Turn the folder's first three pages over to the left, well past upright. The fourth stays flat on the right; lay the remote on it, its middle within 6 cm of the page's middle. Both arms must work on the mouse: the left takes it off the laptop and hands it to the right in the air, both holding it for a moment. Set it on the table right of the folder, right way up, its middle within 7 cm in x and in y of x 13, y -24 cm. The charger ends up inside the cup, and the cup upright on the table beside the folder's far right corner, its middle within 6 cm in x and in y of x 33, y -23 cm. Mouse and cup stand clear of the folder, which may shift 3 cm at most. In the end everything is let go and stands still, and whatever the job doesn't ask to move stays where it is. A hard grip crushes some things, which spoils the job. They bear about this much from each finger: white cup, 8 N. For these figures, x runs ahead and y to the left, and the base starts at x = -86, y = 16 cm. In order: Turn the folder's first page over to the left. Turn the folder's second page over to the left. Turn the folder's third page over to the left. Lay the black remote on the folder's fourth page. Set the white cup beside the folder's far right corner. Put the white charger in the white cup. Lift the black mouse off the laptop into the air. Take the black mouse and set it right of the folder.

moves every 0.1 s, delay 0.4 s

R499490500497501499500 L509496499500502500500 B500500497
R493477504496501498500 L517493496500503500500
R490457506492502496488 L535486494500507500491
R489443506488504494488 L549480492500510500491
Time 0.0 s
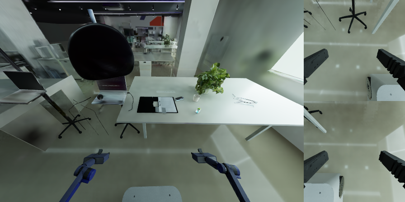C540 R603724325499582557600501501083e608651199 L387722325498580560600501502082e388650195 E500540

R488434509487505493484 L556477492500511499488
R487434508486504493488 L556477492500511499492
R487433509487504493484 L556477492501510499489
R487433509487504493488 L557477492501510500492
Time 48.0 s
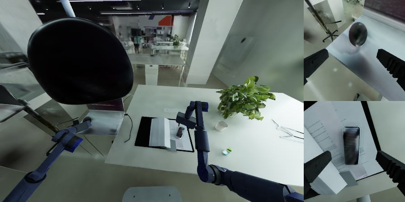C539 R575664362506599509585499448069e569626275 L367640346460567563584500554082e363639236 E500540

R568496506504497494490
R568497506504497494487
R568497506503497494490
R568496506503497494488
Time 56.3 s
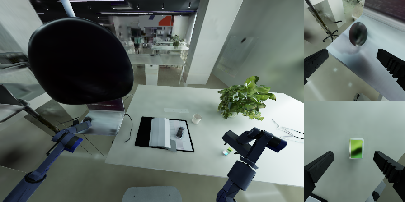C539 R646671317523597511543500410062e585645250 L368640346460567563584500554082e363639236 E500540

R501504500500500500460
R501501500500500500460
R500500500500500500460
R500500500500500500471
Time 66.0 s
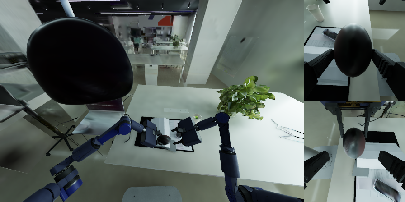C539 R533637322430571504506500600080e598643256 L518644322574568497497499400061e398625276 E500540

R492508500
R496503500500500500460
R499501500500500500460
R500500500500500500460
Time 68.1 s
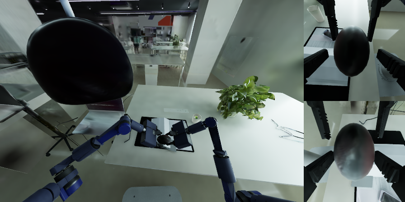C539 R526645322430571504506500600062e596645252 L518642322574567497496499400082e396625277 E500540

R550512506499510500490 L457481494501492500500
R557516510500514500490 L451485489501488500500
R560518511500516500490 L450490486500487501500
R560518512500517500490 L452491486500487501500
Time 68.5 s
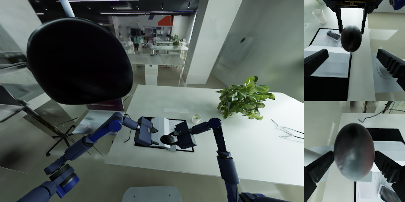C539 R536646323430571505509501600062e600646249 L507633321575567498498499400082e389625275 E500540

R560518513500517500490e509506477 L466494489500490500500e480511476
R560518512500517500490e506505479 L478497493500494500500e490509482
R559518512500518500490 L490500497
R560519512500517500490 L498500499
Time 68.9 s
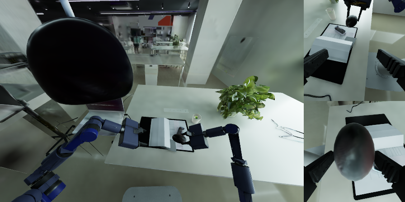C539 R560653328433571521531501595062e609649241 L487627315573567512517500401082e376628268 E500540

R560518512499517500490
R560518512499517500490
R556521512500515500490
R553524511500514500490
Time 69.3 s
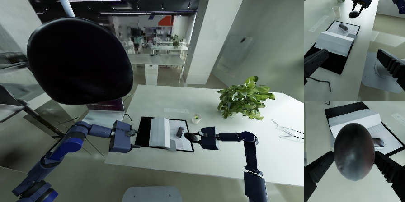C539 R585660334440571538554500584062e613650233 L482625313573567516522500402082e372630262 E500540

R541533509500509500490
R530542508500504500490e497501499
R517538505e495501501
R509530503
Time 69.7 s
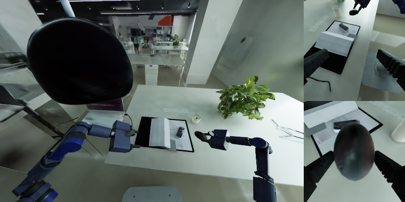C539 R609669340450571550572501570062e615651229 L482625313573567516522500402082e372630262 E500540

R504518501
R501510500
R500504500
hold
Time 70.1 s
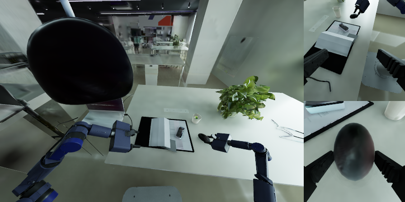C539 R619684342453571552574500567062e615651228 L482625313573567516522500402082e372630262 E500540

hold
hold
R500500500500500500522
R500500500500500500522
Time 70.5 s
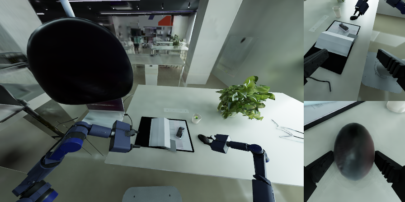C539 R619687342453571552574501567062e615651228 L482625313573567516522500402082e372630262 E500540

R501498498500500500517
R503495496
R508488491
R511484487
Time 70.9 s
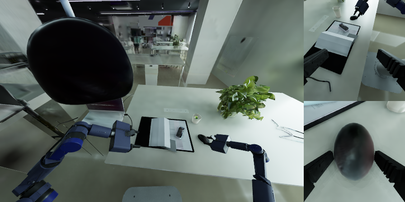C539 R619687342453571552574501567081e615651228 L482625313573567516522500402082e372630262 E500540

R515475483
R517467481
R518463481
R517462482
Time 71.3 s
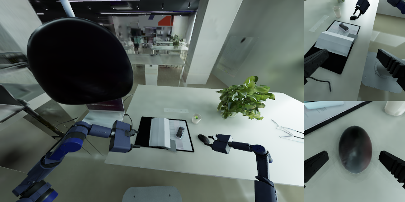C539 R621682339452571552574501567082e617651226 L482625313573567516522500402082e372630262 E500540

R512473487
R508483492
R503493496
R501498499
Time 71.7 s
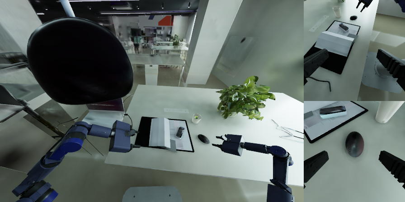C539 R628667331452571552574501567082e622650225 L482625313573567516522500402082e372630262 E500540

hold
hold
hold
hold
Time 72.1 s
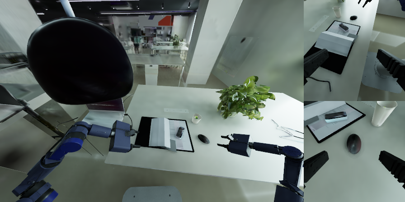C539 R631662329453571552574500567082e625649225 L482625313573567516522500402082e372630262 E500540

hold
hold
hold
hold
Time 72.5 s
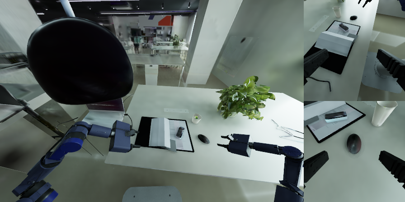C539 R631662329453571552574500567082e625649225 L482625313573567516522500402082e372630262 E500540

hold
hold
hold
hold
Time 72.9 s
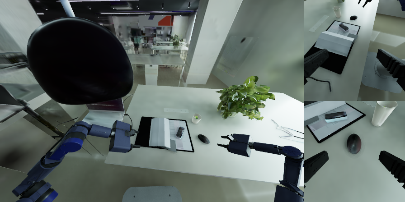C539 R631662329453571552574500567082e625649225 L482625313573567516522500402082e372630262 E500540

done
